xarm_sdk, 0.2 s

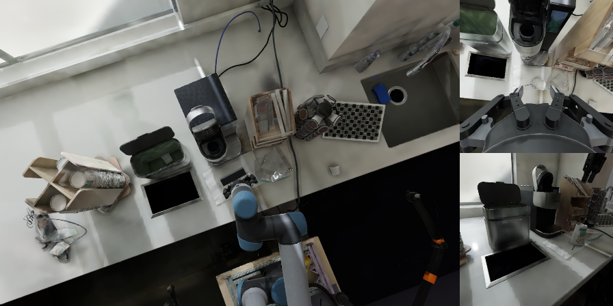R 537 21 359, 26 -5 -96, 12 -99 9, 62. Camera 534 61 1531, 11 -4 -99, -35 -93 0
arm.set_servo_cartesian([537.0, 20.9, 359.2, 174.9, -14.7, 8.1])
arm.set_gripper_position(619)

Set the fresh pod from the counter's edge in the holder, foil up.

arm.set_servo_cartesian([441.1, -16.7, 331.9, 174.5, -12.3, 6.7])
arm.set_gripper_position(623)
